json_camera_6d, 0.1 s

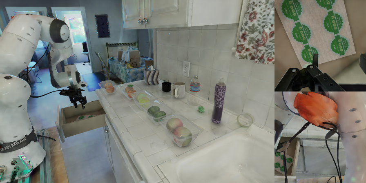R -453 127 1229, 8 91 40, -95 -6 32, 67. Camera 489, -6 -92 -38
{"arm": {"position": [-0.453, 0.127, 1.229], "rotation": [-0.317, 0.400, -0.860, -0.945, -0.058, 0.321], "gripper": 0.067}}

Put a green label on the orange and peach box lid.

{"arm": {"position": [-0.462, 0.157, 1.255], "rotation": [-0.007, 0.385, -0.923, -0.998, 0.049, 0.028], "gripper": 0.068}}
